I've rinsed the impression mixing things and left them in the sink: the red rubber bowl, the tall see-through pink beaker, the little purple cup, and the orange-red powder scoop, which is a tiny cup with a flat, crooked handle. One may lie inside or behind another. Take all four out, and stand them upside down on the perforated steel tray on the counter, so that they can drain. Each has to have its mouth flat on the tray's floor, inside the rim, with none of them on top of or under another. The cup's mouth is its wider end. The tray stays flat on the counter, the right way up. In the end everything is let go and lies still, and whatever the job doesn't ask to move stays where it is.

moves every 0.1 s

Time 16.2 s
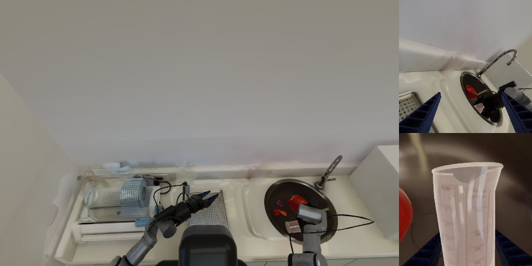C546 R640827366523596516510514402066e599742299 L511748383581503558543430443090e408760297

R500500501500500500460
R500500501500500500460
R500500501500500500460
R500500501500499500460
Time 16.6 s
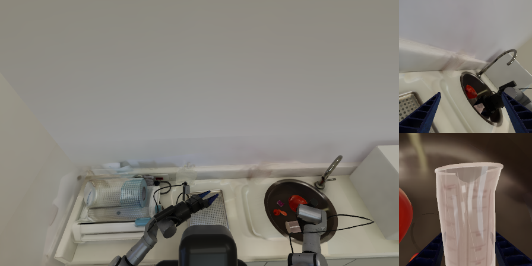C546 R640827366523596516510514402062e599742299 L511748383581503558543430443090e408760297

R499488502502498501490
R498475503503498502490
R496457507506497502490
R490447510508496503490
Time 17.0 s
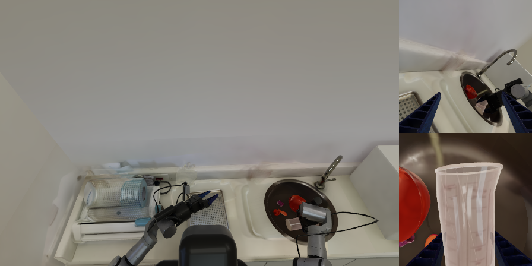C546 R637815368518596523513520403062e602740294 L511748383581503558543430443090e408760297

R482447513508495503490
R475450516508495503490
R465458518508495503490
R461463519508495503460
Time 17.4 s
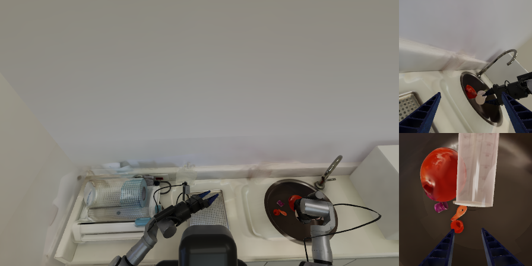C546 R626796375512593534518532407031e605738290 L511748383581503558543430443090e408760297

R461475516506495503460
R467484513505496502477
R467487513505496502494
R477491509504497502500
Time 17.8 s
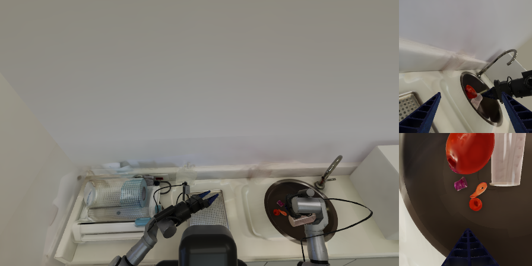C546 R612789380507591542522539411000e604740290 L511748383581503558543430443090e408760297

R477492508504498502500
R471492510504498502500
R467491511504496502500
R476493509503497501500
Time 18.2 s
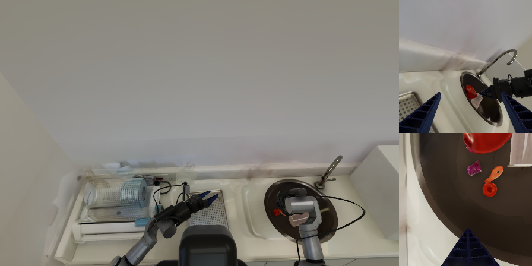C546 R601786384503588547524545414000e602743291 L511748383581503558543430443090e408760297

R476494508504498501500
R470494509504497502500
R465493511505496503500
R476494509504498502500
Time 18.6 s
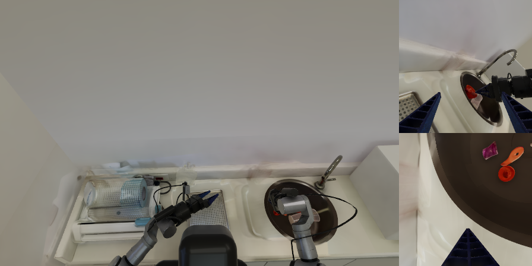C546 R589784388498586552525550417000e599746293 L511748383581503558543430443090e408760297

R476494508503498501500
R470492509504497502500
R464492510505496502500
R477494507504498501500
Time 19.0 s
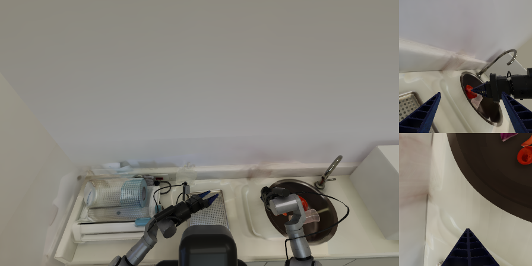C546 R578782391495583556527555421000e596748295 L511748383581503558543430443090e408760297

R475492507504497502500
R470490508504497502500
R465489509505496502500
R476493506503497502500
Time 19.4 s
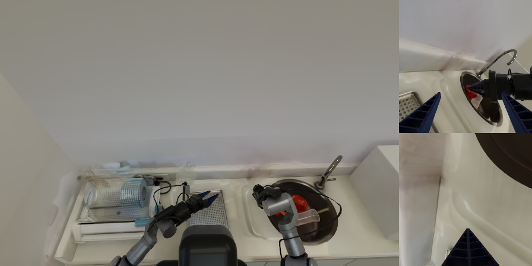C546 R566778395490579560529560426000e592750298 L511748383581503558543430443090e408760297

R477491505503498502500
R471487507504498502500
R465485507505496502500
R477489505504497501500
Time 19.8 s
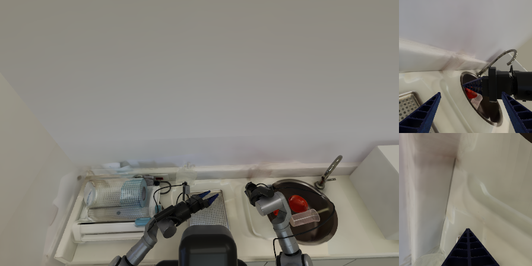C546 R555774397486575564529565430000e588751301 L511748383581503558543430443090e408760297

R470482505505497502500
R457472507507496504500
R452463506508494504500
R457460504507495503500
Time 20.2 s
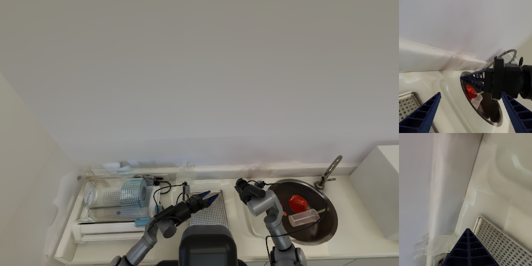C546 R539762400479568570529573438000e584751307 L511748383581503558543430443090e408760297

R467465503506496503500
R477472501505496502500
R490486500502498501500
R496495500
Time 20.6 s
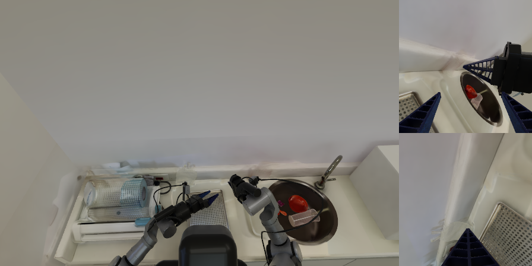C546 R531753400474564573530577443000e581750311 L511748383581503558543430443090e408760297

hold
hold
R508508500
R517516500
R528521498498504501500
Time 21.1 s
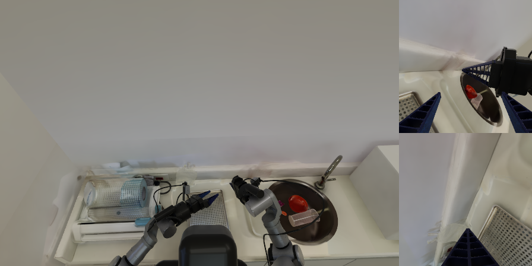C546 R535757400474564573529577443000e583751308 L511748383581503558543430443090e408760297

R533520498497507502500
R533519498497508502500
R522513498498505501500
R523511498497506501500
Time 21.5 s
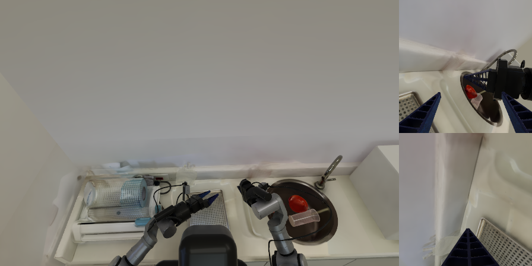C546 R546763399479566572522575438000e585754301 L511748383581503558543430443090e408760297

R530513498496509502500
R535517497495510502500
R522511498497506501500
R522509498497506502500
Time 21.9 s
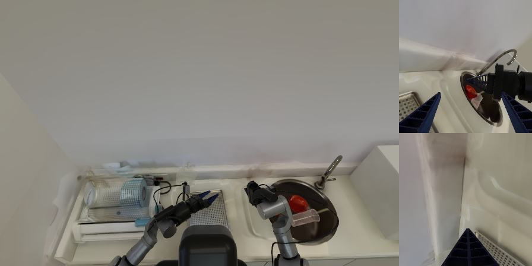C546 R556768398484569571513572432000e587754297 L511748383581503558543430443090e408760297

R530512497496509503500
R535515496495510503500
R534515496495510502514
R535514496495511502506
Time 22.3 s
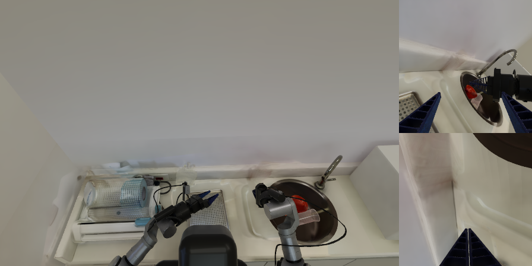C546 R569773396491573568500568427005e588755294 L511748383581503558543430443090e408760297

R533513496495510503500
R533514496495510503500
R534515496495511503506
R532513496496510502507
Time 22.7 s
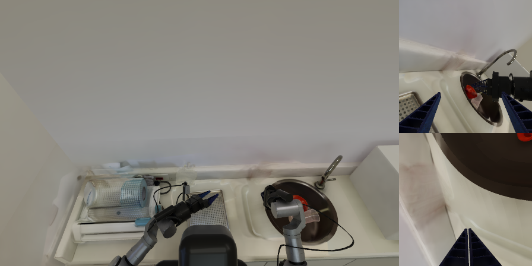C546 R581779395497577564486563423005e590754292 L511748383581503558543430443090e408760297

R532513495495510502509
R534514495495511503506
R530512496496509503500e499500502
R530513496495510503506e499499503
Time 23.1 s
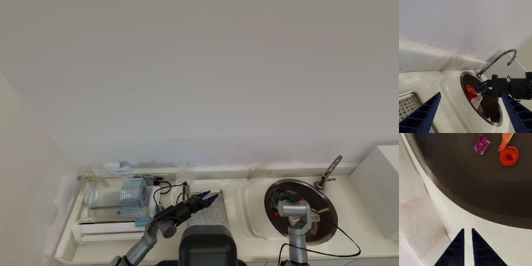C546 R594784393502581558472557422014e590754292 L511748383581503558543430443090e408760297

R531514496494511503506
R527511497496509502500
R528511497496510503506
R531514497495512503505
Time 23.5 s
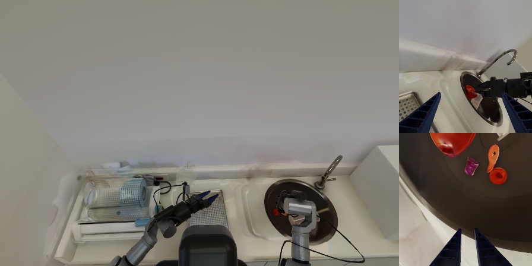C546 R605790391507585552458549424022e591752294 L511748383581503558543430443089e408760297

R526511497496509502500
R524511497496509503506
R530514497495512504506
R524511498496509502500
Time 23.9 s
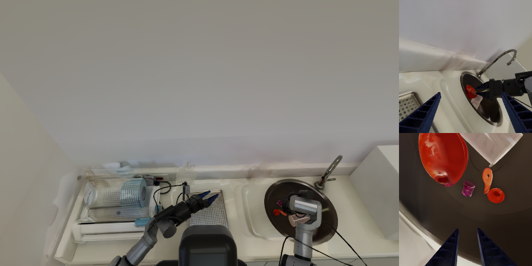C546 R616796389510589545445542428028e592750297 L511748383581503558543430443089e408760297

R523513498496509502500
R525515497495511503500
R520512497496509503500
R516511499497507502500
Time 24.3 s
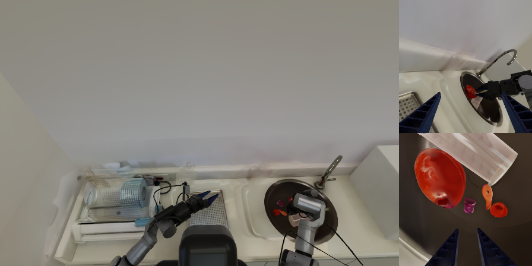C546 R624801388511592538435536433029e593747301 L511748383581503558543430443089e408760297

R515512498497507502500
R513512498497507502500
R510509499497506501500
R508507499498504501500
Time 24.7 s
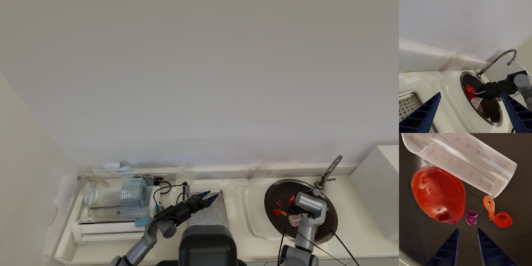C546 R628806387512594533428531438029e593745304 L511748383581503558543430443089e408760297

R505503500
R504504499499502500500
R504504500499502500500
R504505500499502501500
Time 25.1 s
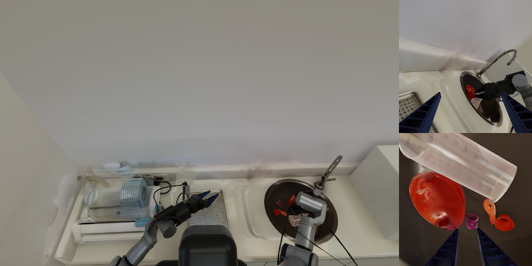C546 R629808387512594531426529440029e593744305 L511748383581503558543430443089e408760297

R504504500499503501500
R504504500
R504505500499502500500
R503503499
